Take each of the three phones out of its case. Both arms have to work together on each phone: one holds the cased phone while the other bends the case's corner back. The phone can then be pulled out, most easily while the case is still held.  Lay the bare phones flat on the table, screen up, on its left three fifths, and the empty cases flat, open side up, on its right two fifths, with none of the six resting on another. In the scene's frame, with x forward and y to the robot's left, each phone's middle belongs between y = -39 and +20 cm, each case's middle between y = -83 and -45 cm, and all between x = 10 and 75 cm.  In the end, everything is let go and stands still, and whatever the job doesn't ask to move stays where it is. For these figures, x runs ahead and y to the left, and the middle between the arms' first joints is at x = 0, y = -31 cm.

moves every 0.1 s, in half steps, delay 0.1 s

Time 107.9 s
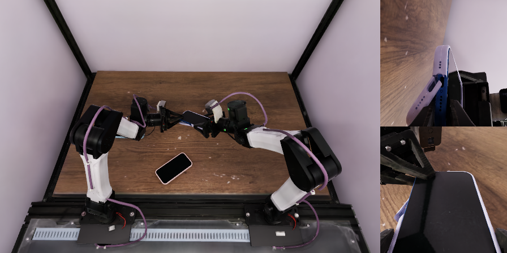C557 R515684371424545546558517579075 L496688377596519522514403522011

R503516495493500496490 L505480503510502498491
R503516495493500496490 L504482502508502497491
R502510496 L503490499
R501504503 L500508496499500502493
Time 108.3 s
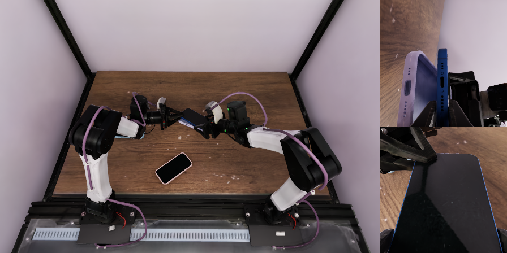C557 R515686370424548543557519580075 L497683379596515522512402515008

R501500507 L498518495494500503494
R501500507 L498518495494500503494
R501500507 L498518495494500503494
R501500507 L498518495494500503494
R501498507 L498518495494500503494
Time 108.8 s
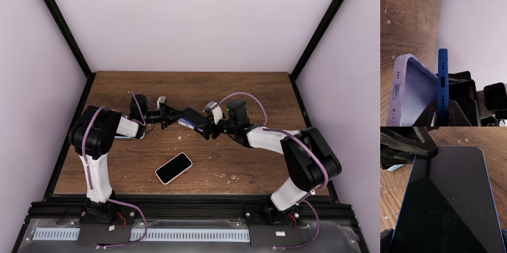C557 R515686370424548543557519580075 L497683379596515522512402514008

R501498507 L498518495492500503494
R501496507 L498516495492500503494
R501494507 L498514495493500501494
R501494507 L498514495493500501494
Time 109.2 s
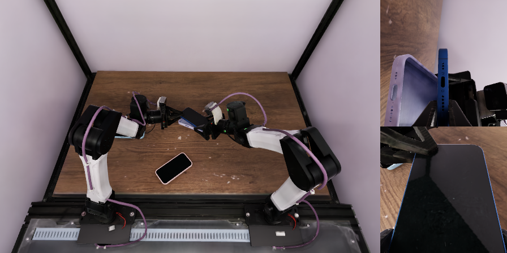C557 R515686370424549543557520579075 L497684378596515522512402514008

R501494507 L498512495493500501494
R501492507 L498512495493500501494
R501494507 L498508495495500504494
R501494507503502499490 L498504495498500508494
R502496505500502496490 L500492496506502514494
R502494505501500494490 L502478496514504521494
R504494509500500491490 L504466500520506526494
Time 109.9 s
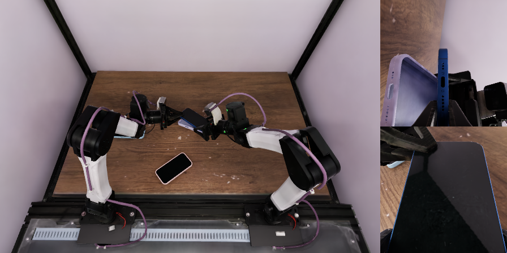C557 R514687369424550541557522579075 L496683378596520522517402514008

R505494512500502491490 L508458502524508531494
R506496510500502491490 L505462503524508531494
R508502506500500491490 L501470503522508527494
R514504499499500493507 L490476511514506521494
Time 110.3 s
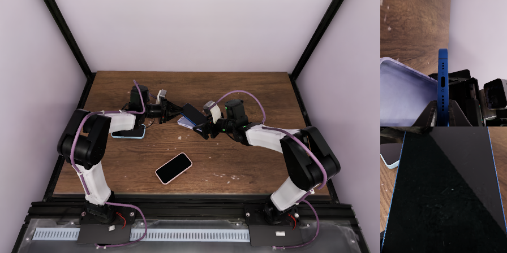C557 R514686370425551541558521579075 L497677379593528522528404504008

R522504493501500494500 L479476518508504515494
R539504482501502494500 L463468535504502509494
R554504470501502494500 L447458549502500505494
R580512468503508490500 L442464567497494501494
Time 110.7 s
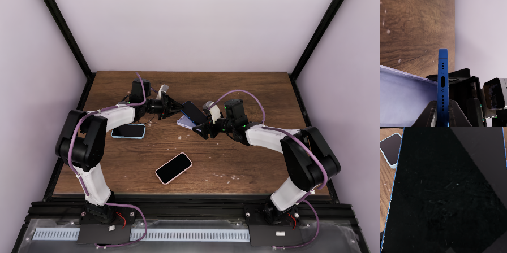C557 R513684369423550540556521580075 L497673380592533518534406497008

R601538463500514487500 L434480587493484501494
R621578476495522479500 L436520609485470503494
R609596478488520476500 L428536607486462509494
R618612495485528472500 L426548628485450510494
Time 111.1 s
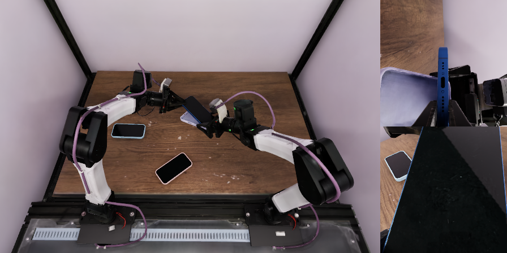C557 R520678368423542548558515580076 L498669383595530510531405498008

R598600495488526476500 L448528608488456505494
R603602507492532473500 L481516605488462501494
R611608516494538472500 L493514612489460499494
R618610524497542471500 L500514620488458496494
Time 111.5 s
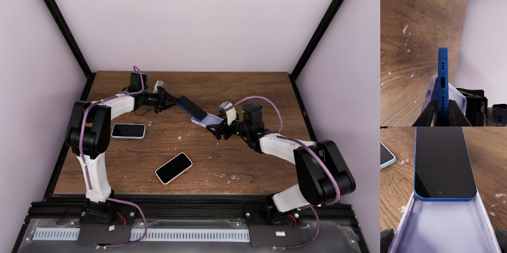C557 R530683371430544557566510574075 L492681395589539522536408517008

R600604512492534476500 L494500596494464494494
R599606509491534475500 L495500599494462494494
R599604509492536476500 L492498609492458494494
R606606513493538474500 L495502622492456494494
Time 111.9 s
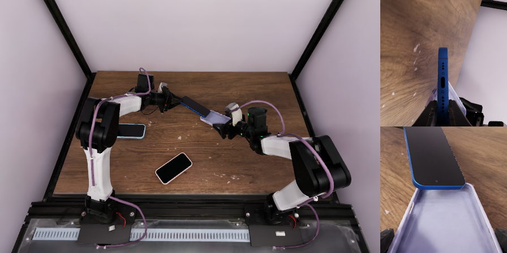C557 R538688376438543565574505568075 L496687401587542526535410528008

R599614505490536477500 L494514628490452493494
R589614495487532477500 L495516624489454492494
R577612487486528479500 L501504618491456491494
R566606478483522482500 L501496609495460488494
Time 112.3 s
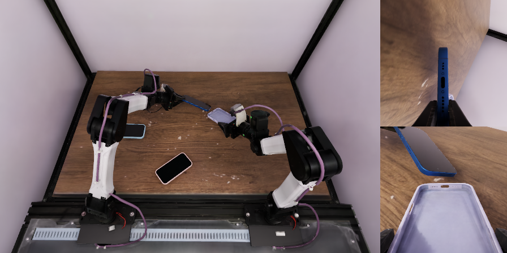C557 R545695381447541574581499559075 L498697412581547534531415543008

R560598473482520483500 L496488597497464489494
R554590470482516483500 L489486589499468488494
R553588464479516484500 L485480580503472490494
R553586464477516483500 L480488568505474491494
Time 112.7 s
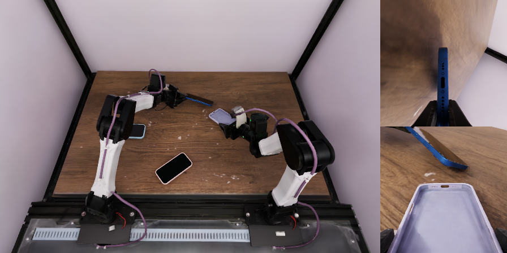C557 R546698383449539576582496557075 L502702421578549540525418552008

R552584462474516484500 L476494558506478494494
R553584460474516484500 L476498553506480494494
R551586459473516483500 L475502552506480497494
R553588460472516485500 L474506550505480496494
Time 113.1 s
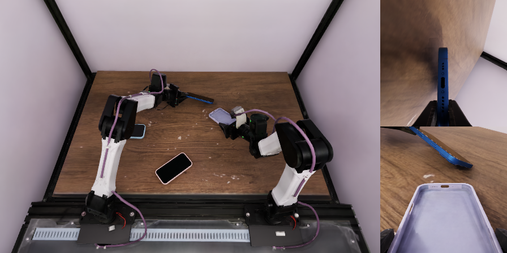C557 R546698383448538577582495557075 L502702422578547541523418552008

R552588457470516484500 L473512547504482497494
R552588457470516484500 L473516542503482499494
R552586457470516484500 L471516541503482499494
R546578461472514485500 L469514538500482500494
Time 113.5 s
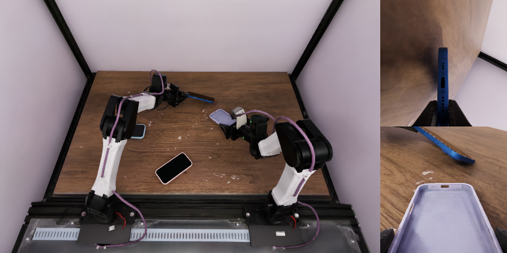C557 R548701382451540577583495556075 L503703424578545542521416550008

R532562469477510488500 L470514536500482500494
R524552476480508491500 L468514535500482500494
R517544482481506492500 L468514535500482500494
R508532484486504497500 L468514535499482502494
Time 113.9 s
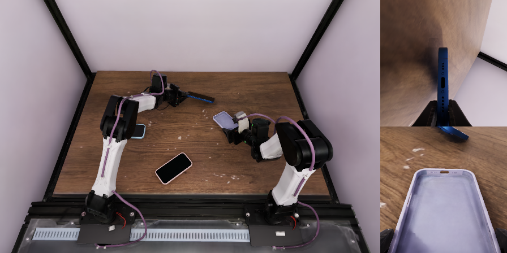C557 R551705380455546577585495553075 L503703424579545543521416550008

R505522487488502498500 L470512532499484502494
R500514491493500501500 L474510527498486504494
R498508495 L475510521498488504494
R497502496 L476510515496490503494
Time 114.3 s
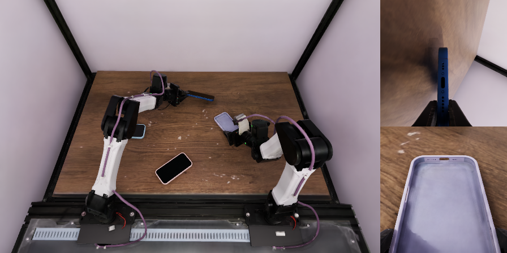C557 R553709378457550575585496552075 L503703426577544546518415550008

R496500498 L483510507496494503494
R496500498 L490510502
R496500498 L497510496
L501510494
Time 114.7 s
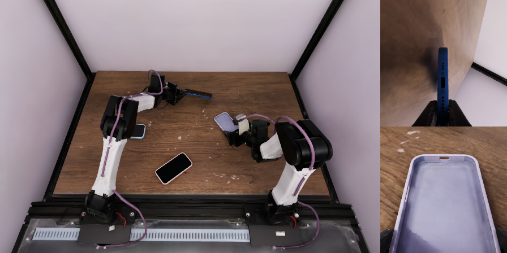C557 R553709378457550575585496552075 L500703429575544549516415551008

L501510494
L501510494
L501510494
L501510494
L501510494
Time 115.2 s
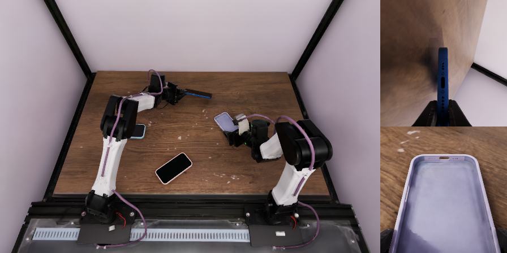C557 R553709378457551575586496552075 L500703429575544549517415551008

L501510494
L501510494
L501510494
L501510494
L499510493
R498490499500500500514 L499510493496502503514
R500482500503500499513 L499510493496502503514
R502462496503498499510 L501508494493502510525
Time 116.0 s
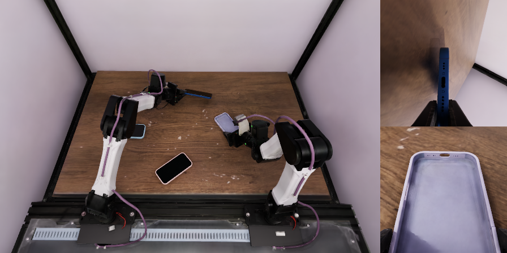C557 R553710378457552574586497551082 L499706428574548548519418553014

R503442495 L509470505498504508514
R505418496506498501500 L507478499488502519514
R504400497509498500500 L505490496481500528506
R500400496509496500500 L496492491481500528508
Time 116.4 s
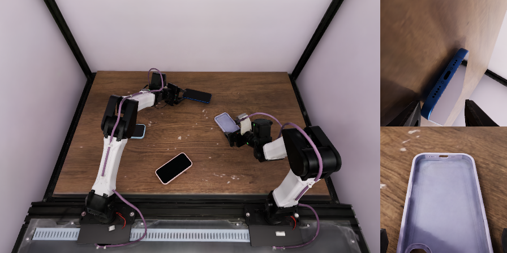C557 R554705375458553574586498550087 L498707428570556545526422557036

R498402495507494499500 L489496483482502526505
R475414500507490499500 L475486471486502518500
R454420510507484499500 L466476466490500511500
R425436517510478498500 L464458461494502506500
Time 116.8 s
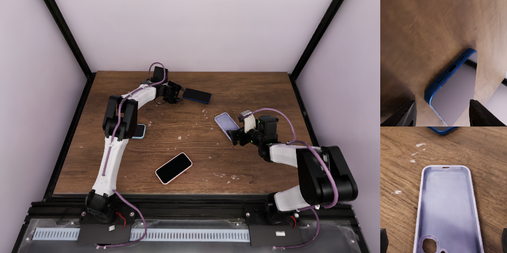C557 R555696372458555572586499551087 L496707427563567540536430561042

R402448518512474499500 L458440460495504504500
R397454520514474499500 L460424465500506500500
R398460525514476499500 L460406470508512497500
R400456531516478499500 L462386469515518497500
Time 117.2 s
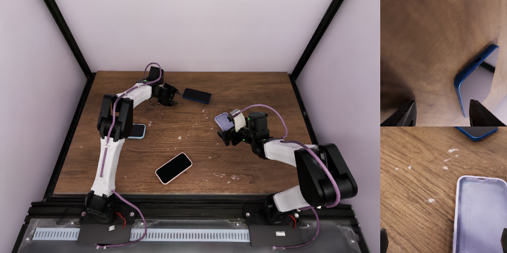C557 R541695370449558563578500563087 L488707420558574534542437566042

R398452534517478502500 L465366472522524493500
R419450534519484503500 L483362484526522489500
R417452533518484505500 L486350484530528486493
R411452532518482505500 L485346476531532485493
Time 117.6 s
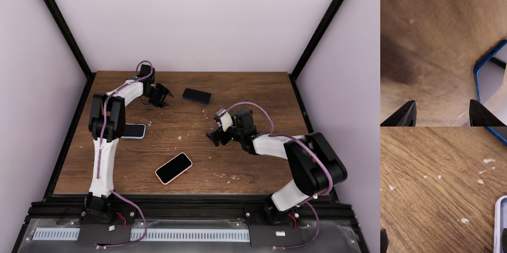C557 R529697370443560557571500571087 L479702415557577529549440563040

R394450534518478505500 L478344468531536485495
R415448532518484505500 L488358480529528484500
R439446529518490505500 L500370491529522484500
R436450527517488507500 L502366488532524483500
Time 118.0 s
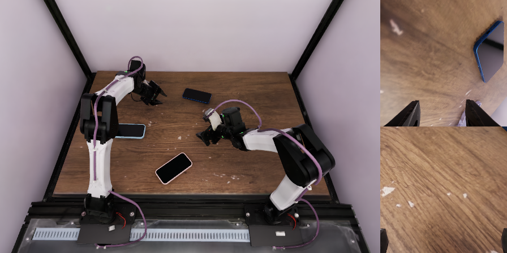C557 R519697371439560551564500577087 L472695410559577524556439556036

R414454527517484507500 L491356482533530484500
R418452527517484507500 L497356489533524484500
R409454522517482507500 L484340492536526483500
R435448525517488507500 L500354500536520483500
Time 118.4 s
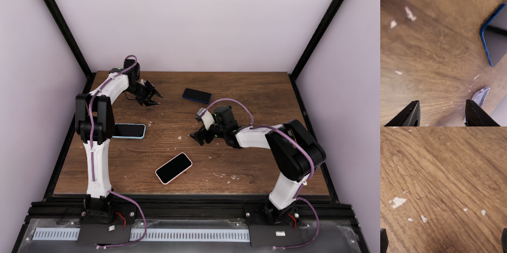C557 R511699372436561547559500581087 L467691405561577519562439550036

R441446526519488508500 L508366502534518482500
R427450523517484507500 L502364492533520484493
R407454521517480507500 L490354485533524484493
R412452521516480508500 L492358494533520484495
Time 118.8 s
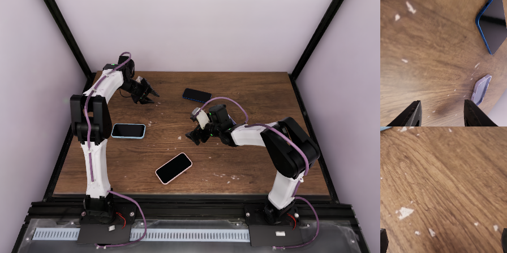C557 R504699373434561544556500583087 L464686402562577515566438543029

R404454515514478507500 L485352490536522483500
R427452514514482507500 L498370487533520484500
R407450517516478508500 L503374486532520483500
R394454512513474509500 L501376489532518483500
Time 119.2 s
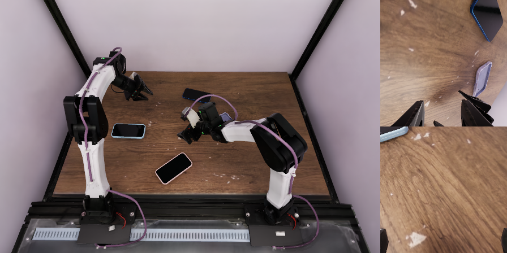C557 R496700374432562540550500586087 L459679400564576513569437536029

R379456511513470509500 L500374491533516484500
R398456509513474509500 L504382497531512485500
R400456506511474508500 L509398500529510484500
R398456505511474508500 L516406504526506484500
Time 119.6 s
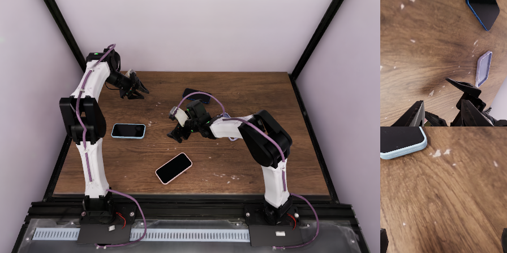C557 R483701374429562532540500591087 L456674397565576511571436529029

R381456507511470508500 L520412509525504484500
R400456501511474510500 L521414511525502484500
R400460497509474509500 L519414515527502483500
R400460497509472509500 L521420516527502483500
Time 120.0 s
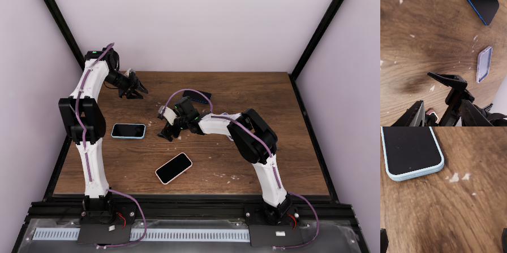C557 R471702375426563524531500595087 L456672396565575510571435528029

R384458502511470510500 L518424517526500484500
R400458497511474510500 L515432515523500487500
R410460491509474509500 L510450512516500491500
R421458490507476508500 L506478510507500495500
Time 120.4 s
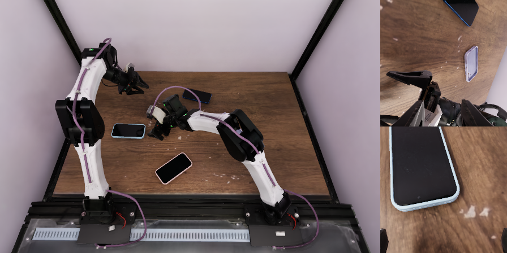C557 R460703376424563518523500597087 L458664398569570516567429521029

R420454498509478509500 L502506505
R426454495509480509500 L499520502495498502500
R436456489509482509500 L497520501495498502500
R446456487509484509500 L497520501495498502500
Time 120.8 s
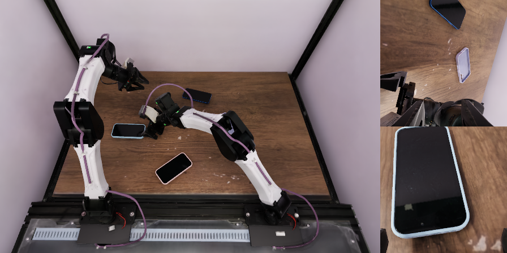C557 R452704377424563512516501599087 L459660399571568519566427518029

R449454489509484509500 L496522498493500501500
R449452494510486512500 L497520496493500501500
R448450495510486512500 L497520496495500502500
R450452492510486512500 L497520496495500502500
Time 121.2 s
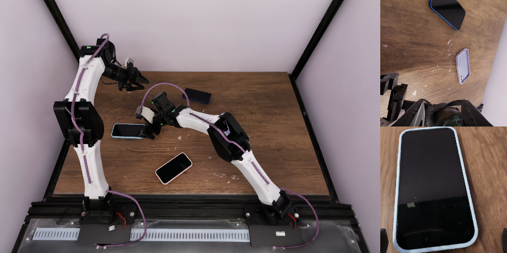C557 R449705377424564509513502599087 L459661399571568519566427518029

R450452492510486512500 L498516499
R455450490510486512500 L499506502
R460450490510488512500 L498504504
R466448491511490513500 L498504504
